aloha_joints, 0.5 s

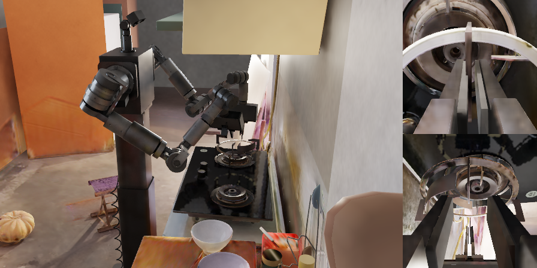R joints 147 -92 -108 -83 47 111 146, 467 -34 321, 14 55 -82, -97 24 0, 21. L joints -131 -99 127 -87 -21 124 -124, 526 217 247, 0 0 -100, 98 -21 0, 4. Camera 517 -1776 960, -10 93 -34, 99 10 0
[-2.282, -1.732, 2.217, -1.513, -0.361, 2.160, -2.162, 0.05, 2.558, -1.613, -1.882, -1.457, 0.825, 1.929, 2.555, 0.26]

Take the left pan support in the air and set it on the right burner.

[-2.285, -1.794, 2.258, -1.480, -0.352, 2.151, -2.188, 0.00, 2.548, -1.614, -1.892, -1.460, 0.822, 1.926, 2.552, 0.23]
